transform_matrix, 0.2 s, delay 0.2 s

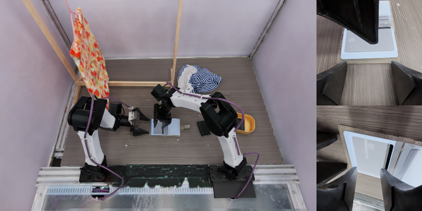R 249 33 27, -3 29 -96, -2 -96 -29, 38. L 251 95 18, -2 -98 -18, -100 3 -1, 71. Camera -169 20 968, 50 1 -87, -1 -100 -2
right matrix: 0.999 -0.020 -0.029 0.249 -0.011 -0.958 0.287 0.033 -0.033 -0.287 -0.957 0.027; gripper: 0.038
left matrix: -0.015 -1.000 -0.023 0.251 -0.184 0.026 -0.983 0.095 0.983 -0.011 -0.184 0.018; gripper: 0.071

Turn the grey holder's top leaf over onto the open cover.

right matrix: 0.998 -0.059 -0.005 0.245 -0.058 -0.991 0.122 -0.008 -0.013 -0.121 -0.993 0.068; gripper: 0.060
left matrix: -0.015 -1.000 -0.024 0.251 -0.184 0.027 -0.983 0.094 0.983 -0.010 -0.184 0.018; gripper: 0.070
